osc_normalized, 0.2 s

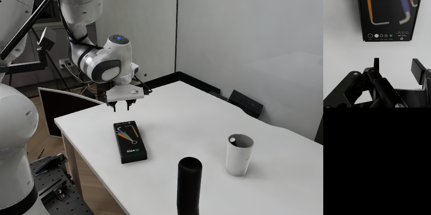R 491 341 105, 14 31 -94, -90 43 0, 49. Camera -14 -527 630, 57 68 -47, 77 -64 0

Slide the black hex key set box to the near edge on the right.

[0.002, 0.026, -0.021, 0.004, -0.006, 0.026, -0.19]
